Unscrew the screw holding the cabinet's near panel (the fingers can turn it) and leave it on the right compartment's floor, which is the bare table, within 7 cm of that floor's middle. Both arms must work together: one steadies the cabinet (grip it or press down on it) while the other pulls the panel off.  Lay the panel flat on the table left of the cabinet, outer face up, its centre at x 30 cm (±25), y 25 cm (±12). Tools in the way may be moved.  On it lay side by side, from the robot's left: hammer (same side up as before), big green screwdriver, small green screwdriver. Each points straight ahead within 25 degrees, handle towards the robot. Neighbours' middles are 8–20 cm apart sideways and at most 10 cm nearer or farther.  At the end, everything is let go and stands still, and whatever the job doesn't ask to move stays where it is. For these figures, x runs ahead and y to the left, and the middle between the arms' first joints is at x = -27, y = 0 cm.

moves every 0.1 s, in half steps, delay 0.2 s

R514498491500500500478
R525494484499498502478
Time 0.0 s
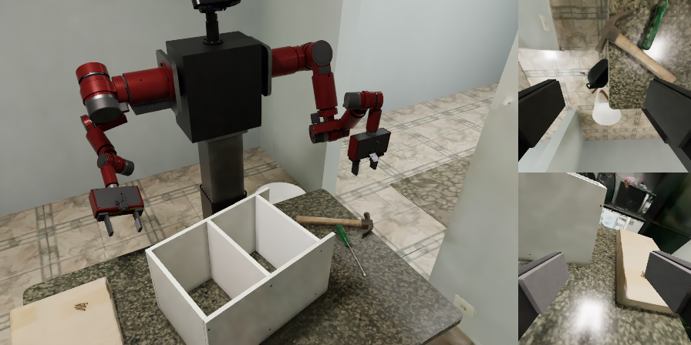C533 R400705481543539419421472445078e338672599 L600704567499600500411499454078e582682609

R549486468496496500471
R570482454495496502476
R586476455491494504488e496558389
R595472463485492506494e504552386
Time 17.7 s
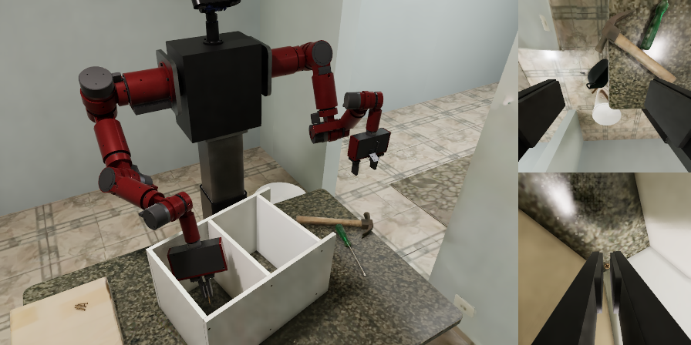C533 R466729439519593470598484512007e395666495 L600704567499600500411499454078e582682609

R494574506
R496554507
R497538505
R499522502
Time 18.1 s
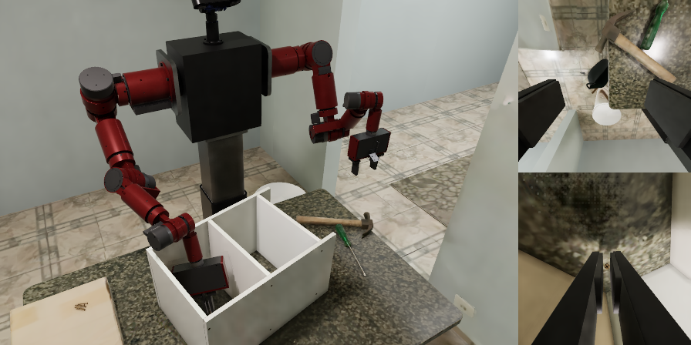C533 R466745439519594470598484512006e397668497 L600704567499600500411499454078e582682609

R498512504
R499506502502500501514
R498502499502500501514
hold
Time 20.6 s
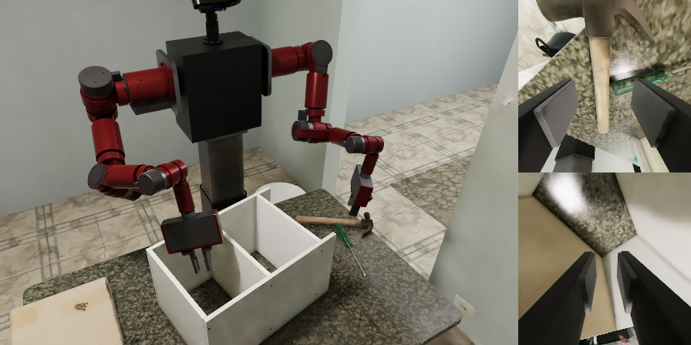C533 R463705443519592466598483510020e390659489 L590734546483599498490496401051e563682601

R495446504
R499464502496502498500
R500482500e507504504
Re506510506
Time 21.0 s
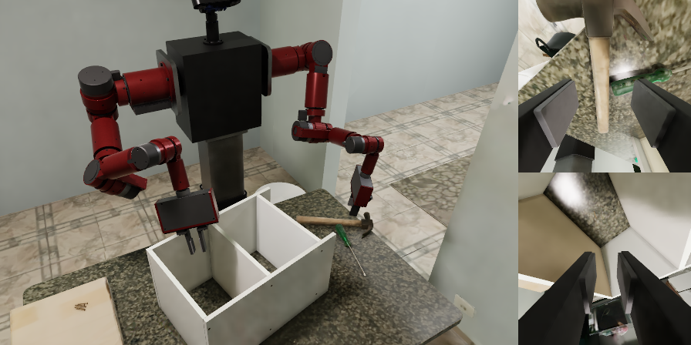C533 R462687445521590462598481509021e389654486 L590734546483599498490496401051e563681601

R503502504
hold
hold
hold
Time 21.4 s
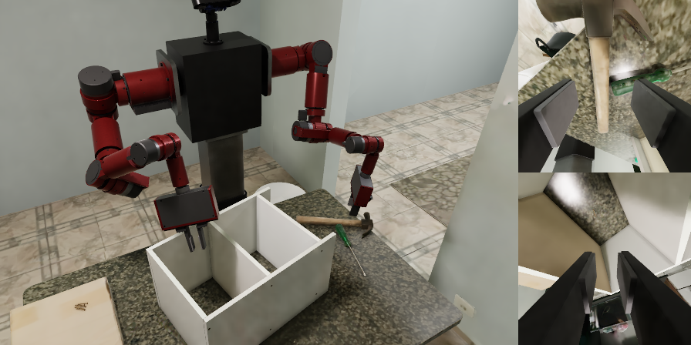C533 R462686444521590461598481508021e390655486 L590734545483599498490496401051e563681601

L499510502
L496522503
L493544505
L493560505
L494560506
L494554506500498500500
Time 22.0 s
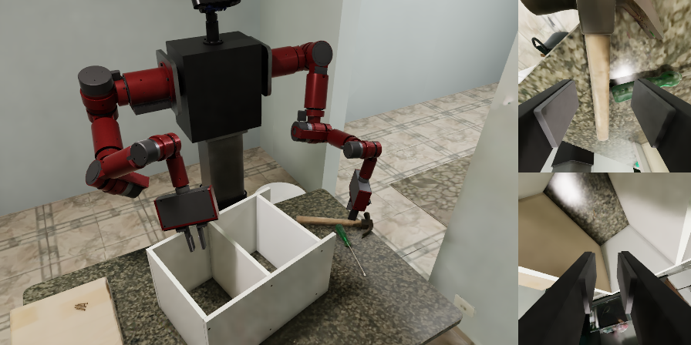C533 R462686444521590461598481508021e390655486 L589739545483599497490495401051e563683602

L497540505
L499526506
L501514503
L499508502
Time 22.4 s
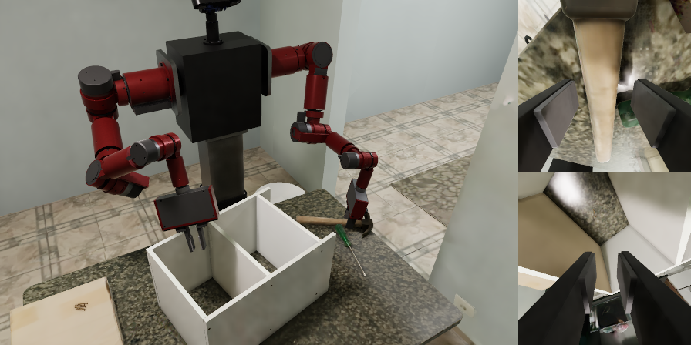C533 R462686444521590461598481508021e390655486 L588751546483599497491495401051e562685605

L500504500502500501460
L500502500502500501460
L502500501500500500467
L500500500500500500472
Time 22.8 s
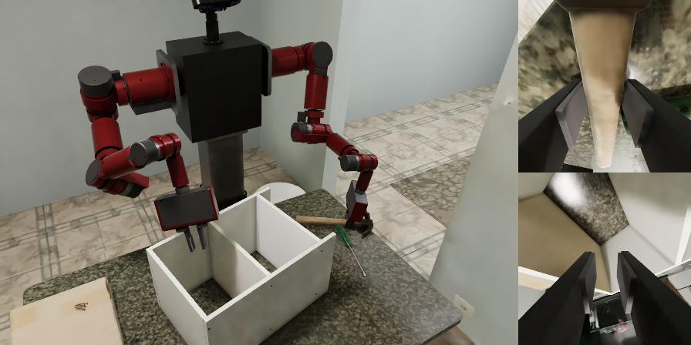C533 R462686444521590461598481508021e390655486 L588753546483599498491496400031e563685605

L500500500500500500472
L500500500500500500472
L500488500
L500476500
L501458498
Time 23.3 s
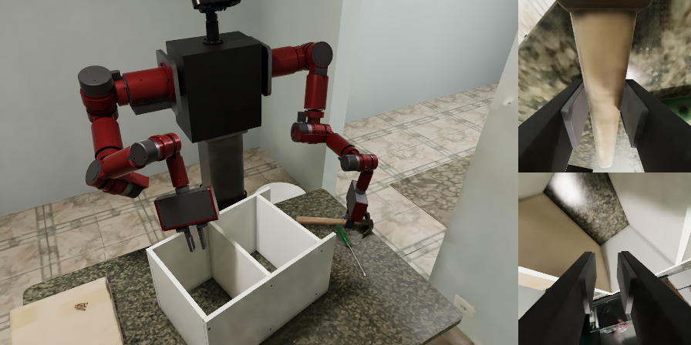C533 R462686444521590461598481508021e390655486 L588752546483599498491496400029e563685605

L501446498
L500456496
L499468497
L499482497
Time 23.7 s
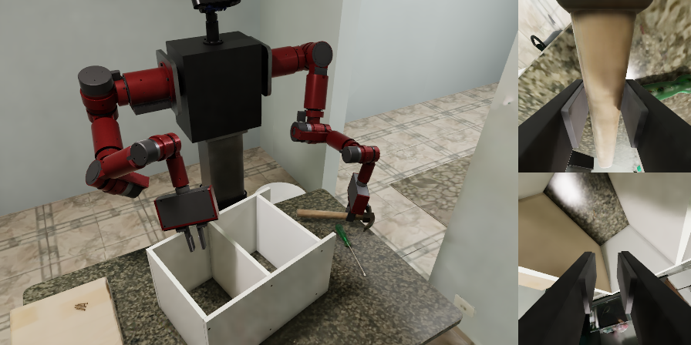C533 R462686444521590461598481508021e390655486 L588744547483599498491497400029e562684604

L499496497
hold
hold
hold
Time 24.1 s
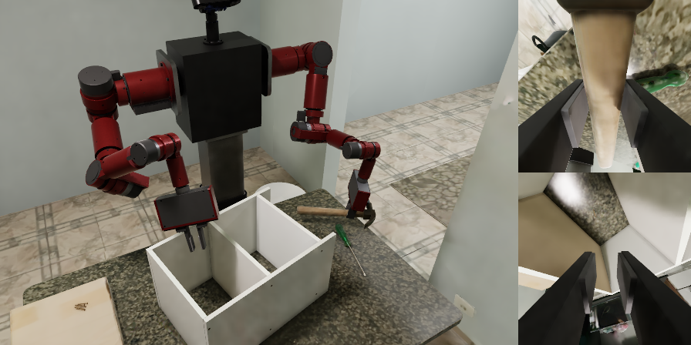C533 R462686444521590461598481508021e390655486 L588740546483599498491496400029e562684603

L487500502500510500490
L475502505500522500490
L450504509500542500490
L430506512500556500490
L412508516499570502490
L401508519499580502490
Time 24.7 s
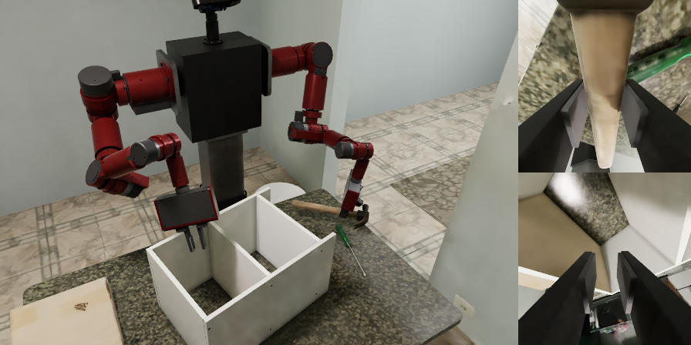C533 R462686444521590461598481508021e390655486 L582740547483599501473496404029e560685604

L400508521500580500490
L400508521500580500490
L403504520500582500490
L406502522500582500490
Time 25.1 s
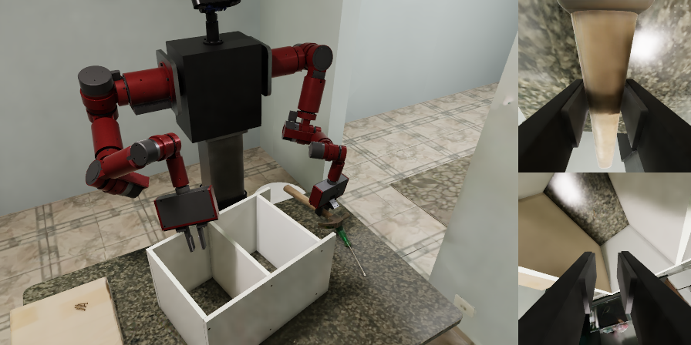C533 R462686444521590461598481508021e390655486 L559742551487599511419496442029e554689608

L408500523500582500490
L411498522500582500490
L412498520500580500490
L413500521500580500490
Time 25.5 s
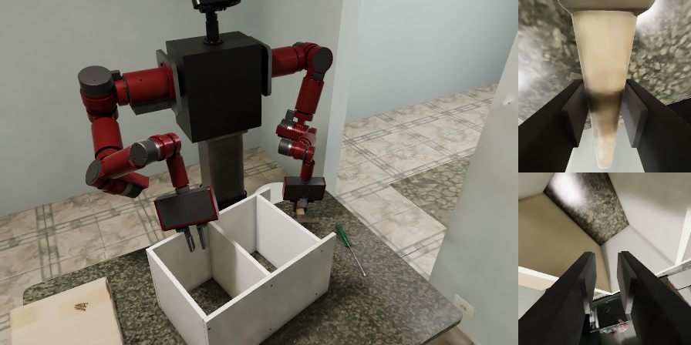C533 R462686444521590461598481508021e390655486 L538742556496599516400496502029e550690609

L427510517500568500490
L442522514501554498490
L462532511501534498490e464504512
L478538506500518500490e462508520
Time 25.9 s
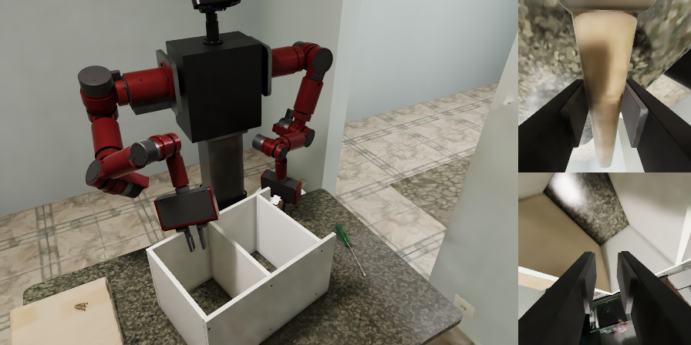C533 R462686444521590461598481508021e390655486 L521744560506599516416496555029e546690609

L485532508501508503490
L496522503
L502514501
L502506501e476500510
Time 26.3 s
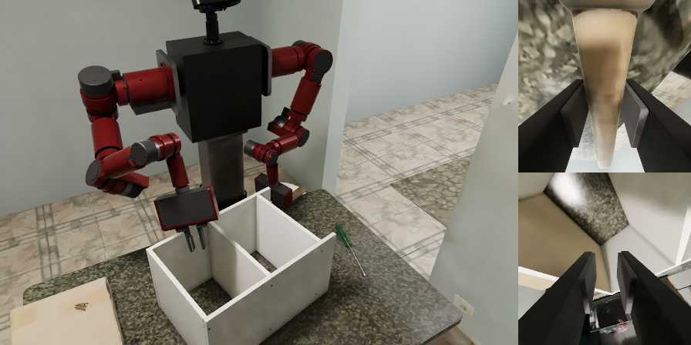C533 R462686444521590461598481508021e390655486 L517750561508599515424496565029e541690611

L500502500500502500515e475500509
L494502503502500501515
L500500500502500501509
hold
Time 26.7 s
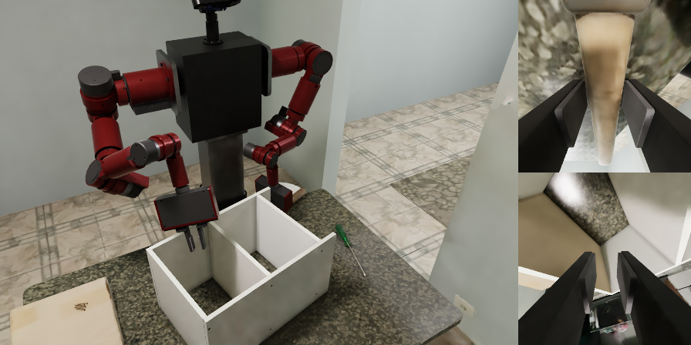C533 R462686444521590461598481508021e390655486 L517752561508599515424496565034e538691612

hold
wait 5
L500490500
L500478500
L502458496500504500500
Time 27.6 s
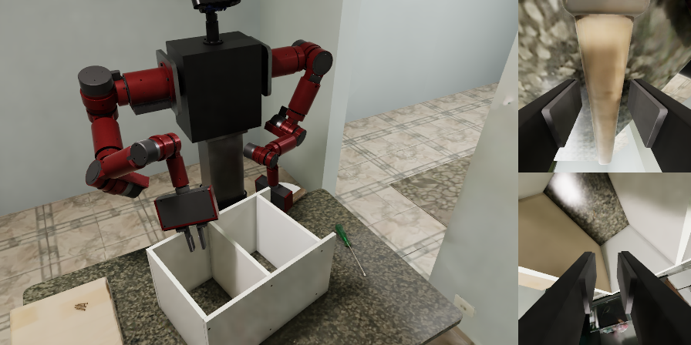C533 R462686444521590461598481508020e390655486 L517751561508598516424495565044e538690612

L504444493499508502500
L518448483497524505500e501494489
L536454476497540505500e516494483
L555470466496558507500
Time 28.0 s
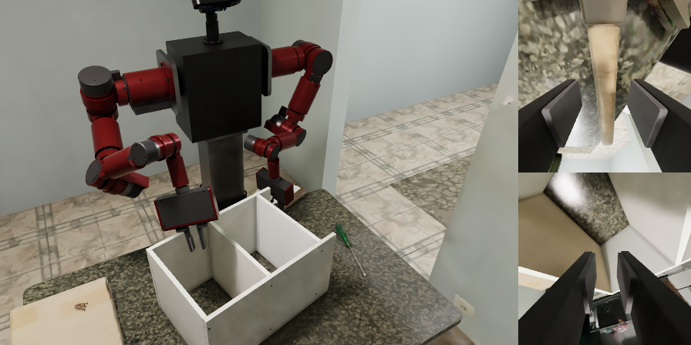C533 R462686444521590461598481508020e390655486 L519742561508599515429495570044e539690610

L573486458495574509500
L585492457495578509500
L586496453497582510500
L591496454497582510500e580478482
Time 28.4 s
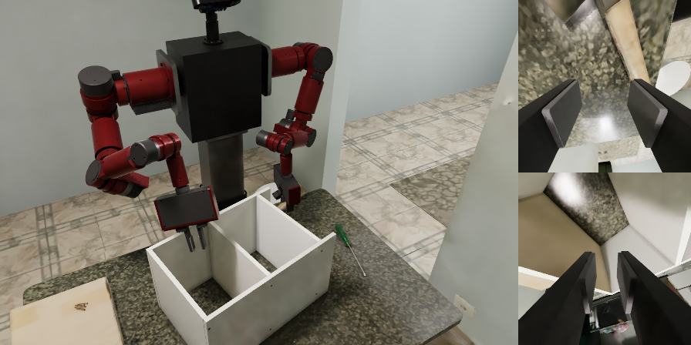C533 R462686444521590461598481508020e390655486 L530737553506599509473493596044e550688605

L594494453495580509500e576474486
L592496452497580510500
L602496450496580507500
L606494446496582507500
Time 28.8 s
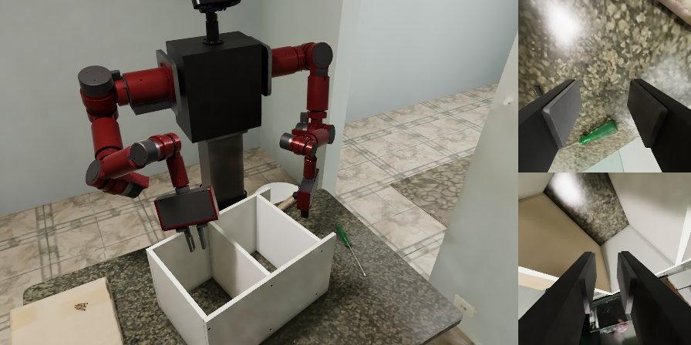C533 R462686444521590461598481508020e390655486 L548736543500600504539496592044e569682601

L609494445499582506500
L599492451497570505500
L585492457497560505500
L559496471498542504500
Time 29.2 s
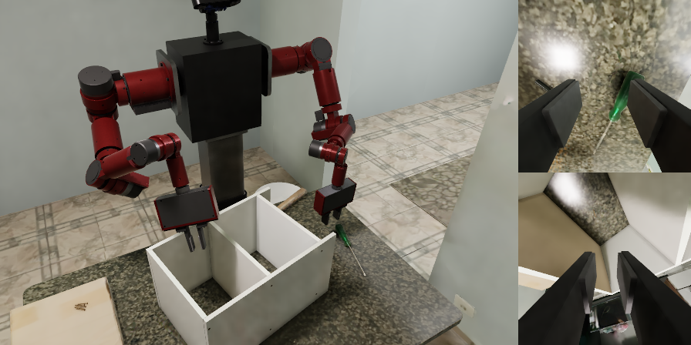C533 R462686444521590461598481508020e390655486 L570736532495600503587503549044e584670595

L537494481499524502500
L517498493500512500500
L504498497
hold
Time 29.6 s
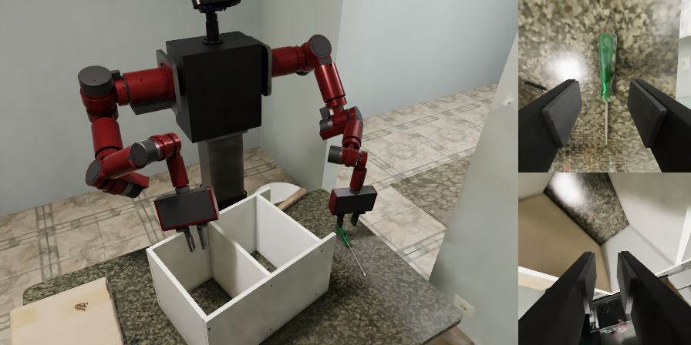C533 R462686444521590461598481508020e390655486 L581735527494600504598505522044e588661591

hold
L499510502
L498522504
L497544505502498501500
L496560507
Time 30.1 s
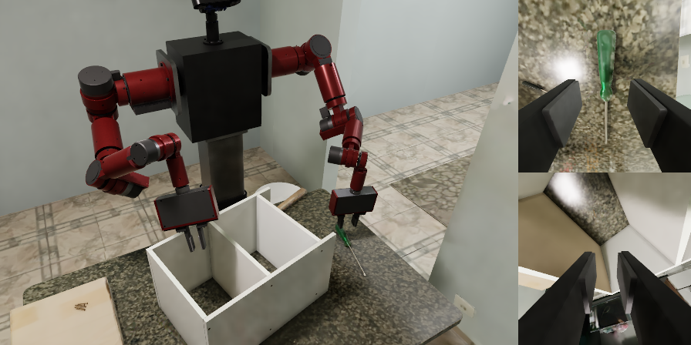C533 R462686444521590461598481508020e390655486 L581736527494600503598505521044e587661591

L496558507
L497554505
L498538504
L496526503
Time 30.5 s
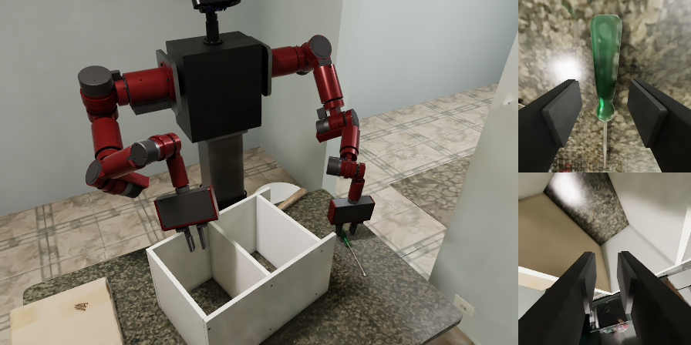C533 R462686444521590461598481508020e390655486 L581748527494600504597505522044e584663590

L497516501
L499508502
L500502500500500500460
L500500500500500500460
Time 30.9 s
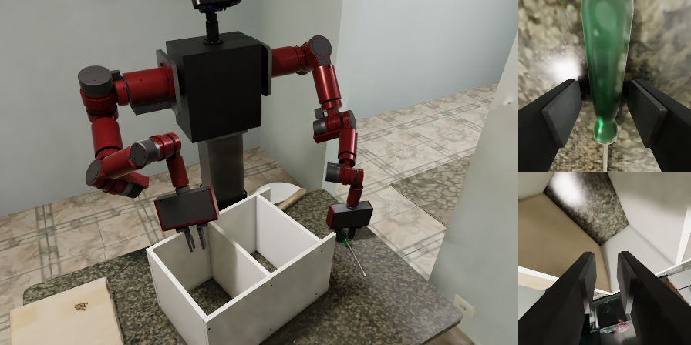C533 R462686444521590461598481508020e390655486 L581753528494600504597505522044e582664589

L500500500500500500474
L500500500500500500479
L500500500500500500479
L500500500500500500479
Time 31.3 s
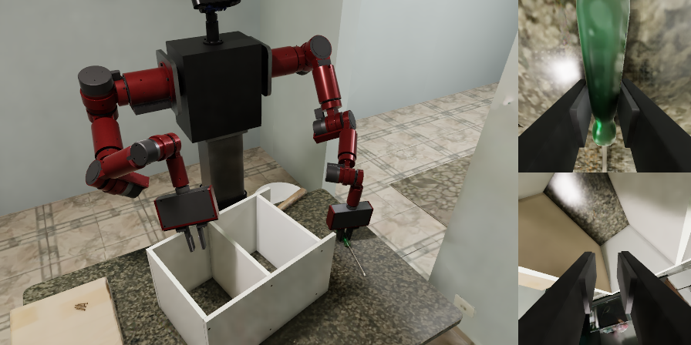C533 R462686444521590461598481508020e390655486 L581753528494600504597505522022e582664589

L500488500
L500476500
L502460501
L502446501
L502456496
L502470496
